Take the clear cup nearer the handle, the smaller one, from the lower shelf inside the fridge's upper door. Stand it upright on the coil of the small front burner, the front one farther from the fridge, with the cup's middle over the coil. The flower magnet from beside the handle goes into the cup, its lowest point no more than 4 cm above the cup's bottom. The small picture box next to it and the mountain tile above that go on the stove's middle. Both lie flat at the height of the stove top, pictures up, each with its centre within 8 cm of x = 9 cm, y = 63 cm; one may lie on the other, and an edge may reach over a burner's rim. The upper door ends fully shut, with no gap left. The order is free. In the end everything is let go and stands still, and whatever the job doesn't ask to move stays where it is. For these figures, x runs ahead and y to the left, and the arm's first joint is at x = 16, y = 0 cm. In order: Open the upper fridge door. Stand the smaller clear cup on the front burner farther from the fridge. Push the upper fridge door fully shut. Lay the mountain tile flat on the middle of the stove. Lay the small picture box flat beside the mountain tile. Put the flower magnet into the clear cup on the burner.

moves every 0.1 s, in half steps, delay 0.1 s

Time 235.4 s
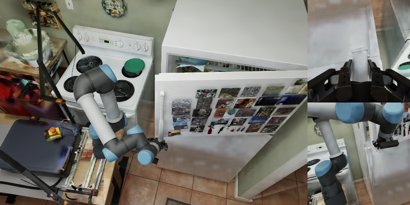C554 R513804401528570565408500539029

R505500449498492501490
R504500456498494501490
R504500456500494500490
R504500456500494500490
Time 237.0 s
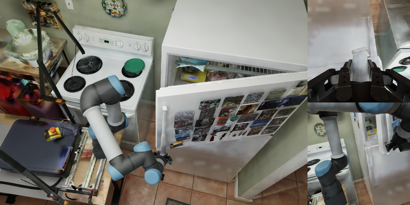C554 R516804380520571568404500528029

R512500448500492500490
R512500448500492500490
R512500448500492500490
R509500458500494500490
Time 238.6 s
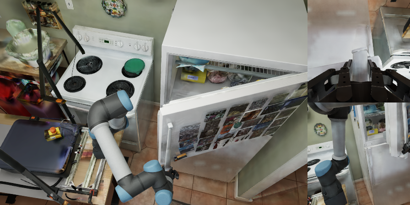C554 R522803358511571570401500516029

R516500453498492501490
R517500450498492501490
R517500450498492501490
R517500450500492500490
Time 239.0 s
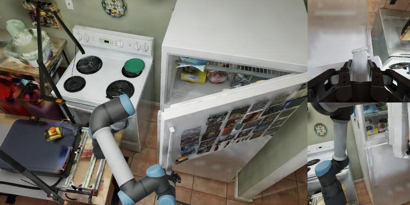C554 R524803353509571570401500513029

R518500452500492500490
R513500461500492500490
R515500460500492500490
R515500460498492501490
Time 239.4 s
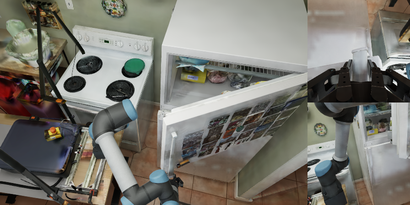C554 R526803348507571570400500510029

R516500458498492501490
R518500457498492501490
R519500454498492501490
R520502453498492501490
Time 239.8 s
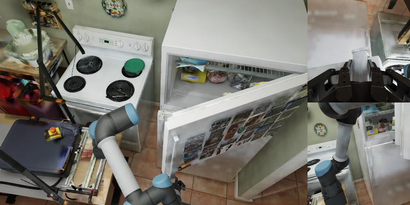C554 R528803343505571571400500507029

R520502453500492500490
R520502451500492500490
R517502459500492500490
R517502461498492501490
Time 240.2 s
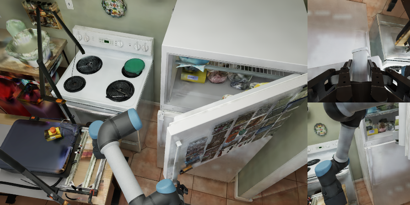C554 R530803338503571571400500504029

R517502461498492501490
R518502459498492501490
R520502458498492501490
R521502455500492500490
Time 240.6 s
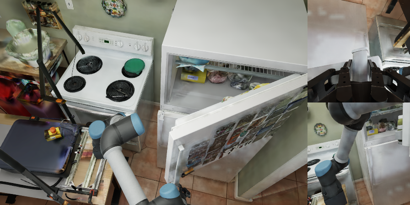C554 R533803333501571571400500501029

R521502455500492500490
R522502457500492500490
R519502460498492501490
R518502463498492501490
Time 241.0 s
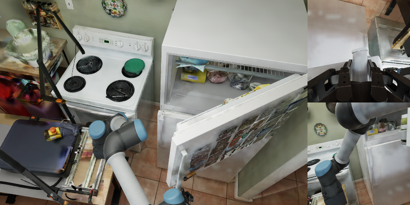C554 R535803328499571571400500498029

R513502470
R508502479
R505502487
R500502491
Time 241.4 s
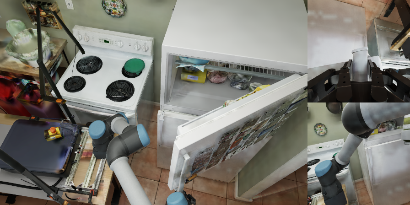C554 R537803325497571570400500495029

R499502494
R498502496500500500519
R498502496500500500519
R498502496500500500519
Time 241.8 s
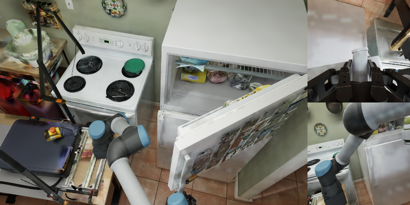C554 R538803325497571570400500495029

R498502496500500500519
R502502490498500501513
R507502486
R509502485496502502500
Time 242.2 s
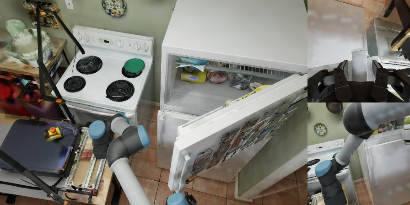C554 R537803324496571570400500495048

R510504482496502500500
R510504482494504501500
R510504482493504499500
R510504482491504500500
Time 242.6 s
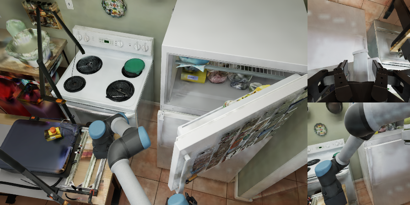C554 R538803322497572569400500495048

R509502485493504499500
R505500487493504499500
R503498488493506499500
R501496488491506500500
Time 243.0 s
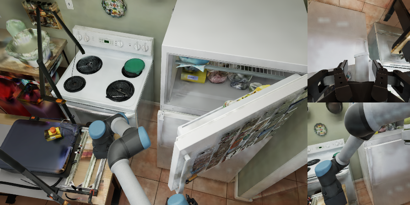C554 R539803320498574567400500497048

R501496488491506500500
R500496491491504500500
R499488487491506500476
R496478486488506499476
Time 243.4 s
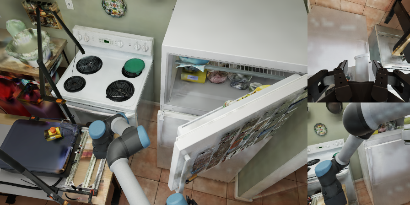C554 R539803319499576565400500499048

R497480488491506500476
R498482492493504499490
R500488496496502500487
R502492499
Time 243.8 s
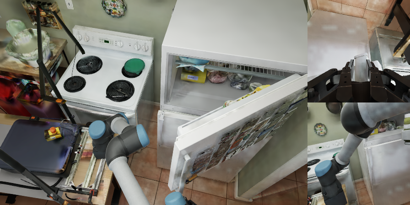C554 R538801317501578562400500501024

R500494500
R503494501
R503496501
R503496501
hold
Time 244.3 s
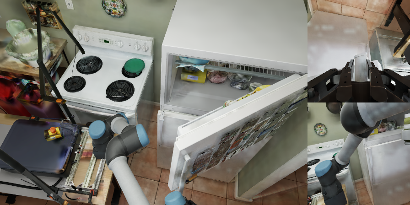C554 R538801317501579561400500501024

hold
R497496497498504501500
R482490489497516503500
R459480477495532509500
R432470463494552516500
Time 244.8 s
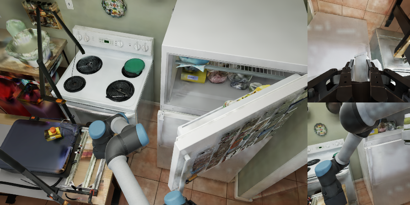C554 R538800317502580561400499504024

R403460452492572521500
R381454447492588526500
R362450449493600528500
R352452456494608529500
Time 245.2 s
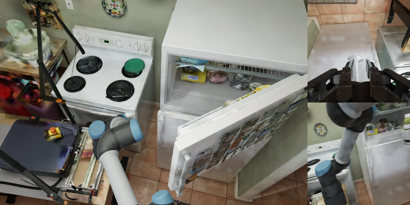C554 R528795312511582556405492530024

R350456465497610528500
R354464475498606525500
R368472486501596522500
R387482493501582517500
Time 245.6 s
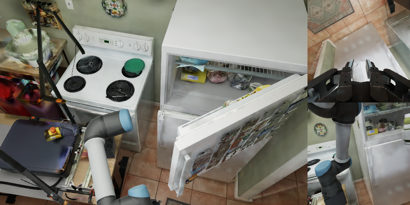C554 R511789307524586546429484568024

R415490497503562512500
R443496500502540508500
R465500501503524505500
R481504502502512504500
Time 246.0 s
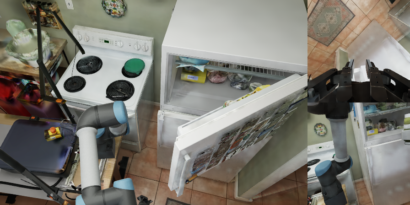C554 R500786306531587538451481585024

R489504501503506501500
R494506501
R496506500
R497506499
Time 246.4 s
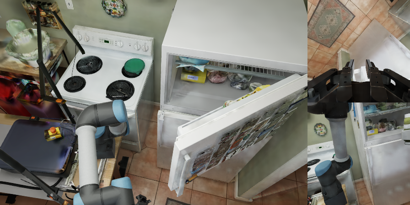C554 R499786306532587537455480587024

R498504501
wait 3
R504498509497500503500
R510490537492500510500
R521478579483502521500
R529464625471504533500
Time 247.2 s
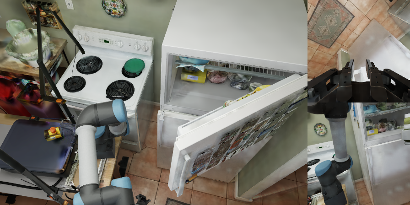C554 R498787308531588537456479587024

R529450669458510539500
R525442702445516543500
R512434723434524539500
R497432728425530532500
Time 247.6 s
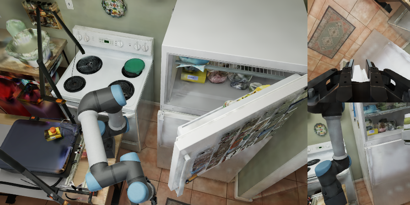C554 R502782326517596522461486591024

R481432722421534521500
R466436705420538508500
R456444678427536498500
R457452645437532492500
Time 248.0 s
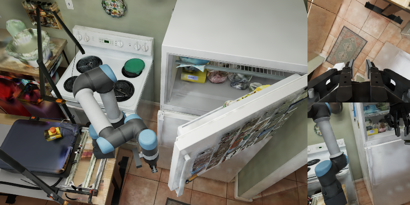C554 R500774352506599490474511596024

R463464607453524489500
R474476569469516490500
R485484540481510493500
R493490519489504496500
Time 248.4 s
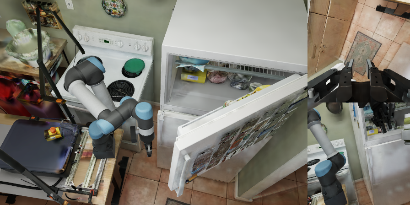C554 R496770367507595468485532594024

R498494510495502498500
R500496504
R501496502
R501496502
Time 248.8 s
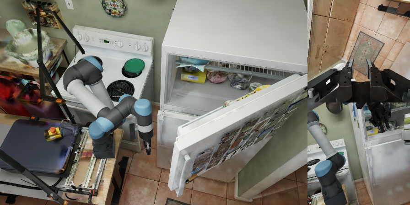C554 R495769368508594466487535593024

hold
hold
R512496501499500498500
R538490507493502494500
R581482518488504488500
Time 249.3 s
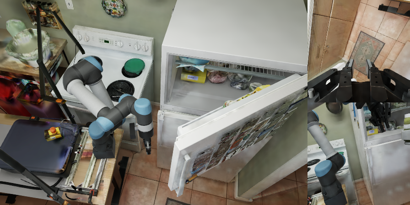C554 R495769369508593465487536593024

R631470537479506479500
R681460564474506468500
R721452599474508457500
R681460588479506463500
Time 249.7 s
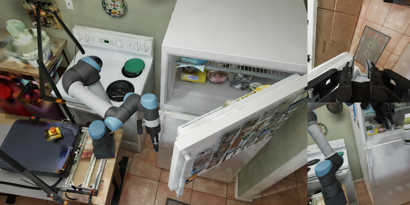C554 R509766373514590458492543590024

R694458620482506456500
R697458652486506449500
R655468627490504458500
R659466654493504455500
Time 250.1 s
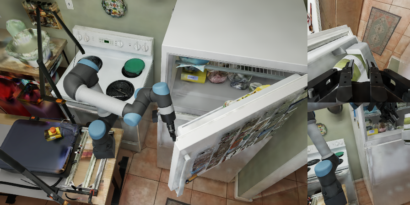C554 R532761386528582450503552586024

R647470666496502453500
R634472667499502454500
R606478645500502462500
R572486604501502473500
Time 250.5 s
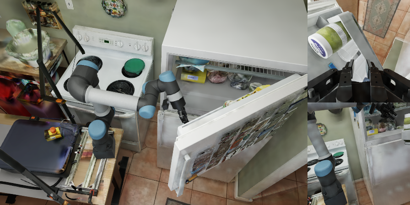C554 R550757405543574447514552584024

R542492562501500484500
R523496531501500493500
R513498514
R509498505
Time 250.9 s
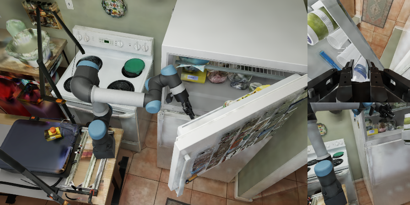C554 R556756415549570448519550584024

R505500502
R504500500
hold
hold
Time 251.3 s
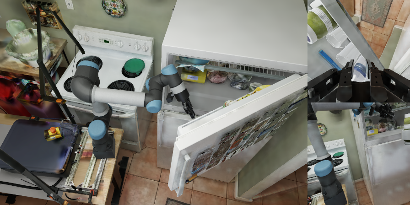C554 R557755415549570448519550584024

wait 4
R503506483
R512518448496500495500
R519536401490500493500
R521550358485500491500
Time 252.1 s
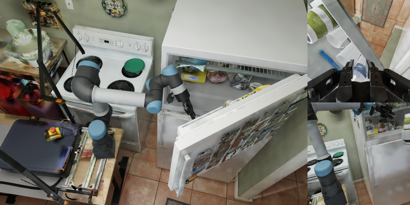C554 R558756413549569447519550584024

R516556339482500490500
R510550354483500492500
R504536395489500494500
R500524434492500497500
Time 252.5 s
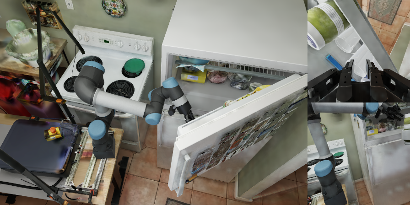C554 R560761396552564443521555581024

R499516465
R499510483
R498508492
R498506496
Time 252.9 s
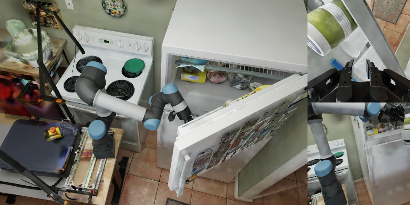C554 R560763391552562442522557580024

R499506498
hold
hold
hold
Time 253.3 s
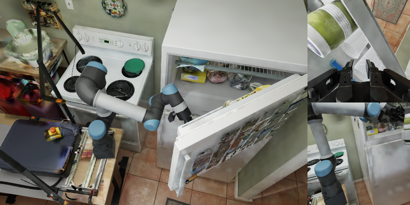C554 R560764390552562441522557579024

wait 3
R506506493
R511514486
R516520477
R519526474
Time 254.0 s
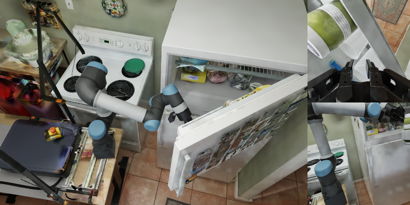C554 R561765390552562442521557579024

R517524475
R519526474
R519528474
R520530471
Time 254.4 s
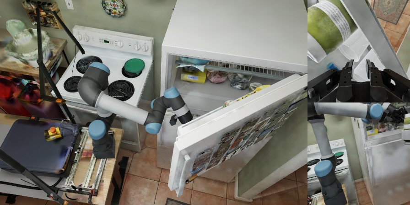C554 R563768387552562442522557579024

R516524477
R514522478
R511518482
R509514487
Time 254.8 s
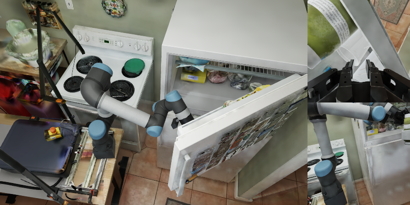C554 R565771384552562442522557579024

R508512490
R506508493
R502504495
R501502497500500500492
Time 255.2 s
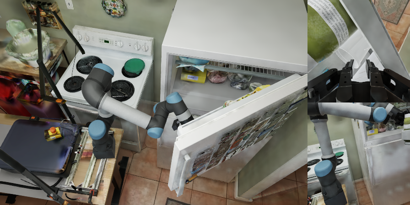C554 R566772382552562442522557580024

R500500500500500500492
R501500506500500500482
R502500510500500500482
R502500514500500500481
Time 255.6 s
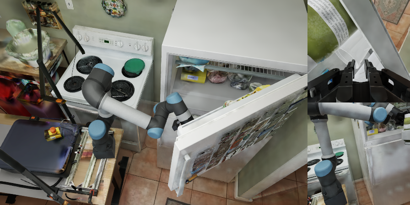C554 R566773382552562442522557579018

R504500518500500500484
R504500518500500500491
R502498519500500500493
R503498516500500500494
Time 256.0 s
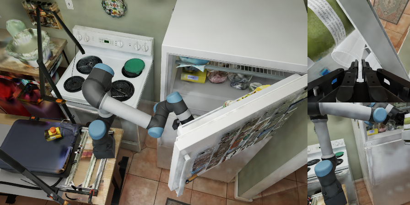C554 R566773384552562441522557579006

R502498514500500500494
R500488515499500498494
R499480518497500495494
R497470521496500491494
